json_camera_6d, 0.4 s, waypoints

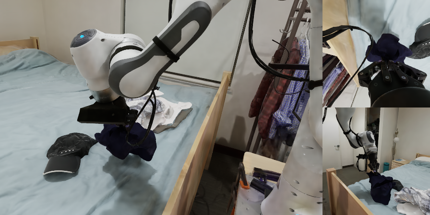R -127 70 728, 15 67 73, -98 -1 21, 9. Camera 581, 9 -90 -42
{"arm": {"position": [-0.127, 0.070, 0.728], "rotation": [-0.148, 0.745, -0.651, -0.978, -0.011, 0.209], "gripper": 0.009}}

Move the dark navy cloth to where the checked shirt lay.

{"arm": {"position": [-0.147, 0.158, 0.692], "rotation": [-0.152, 0.747, -0.647, -0.978, -0.020, 0.206], "gripper": 0.000}}
